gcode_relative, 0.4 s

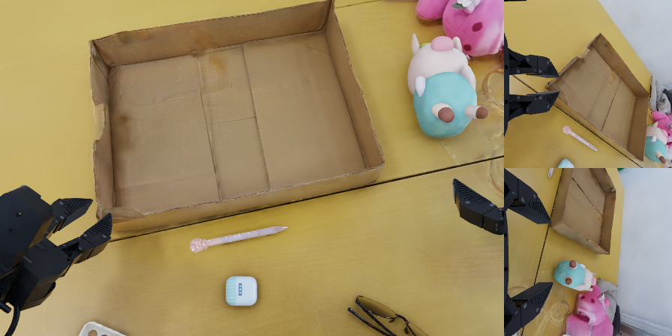R 382 -345 137, 81 20 -55, 25 -97 2, 108. L 432 207 122, 59 -36 -72, -71 -65 -26, 28. Camera 158 40 761, 42 -10 -90, -22 -97 0

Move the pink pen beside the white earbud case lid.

T2 G91 G1 X-12.7 Y-39.5 Z-4.5 A4.8 B1.2 C-8.2 S27.7
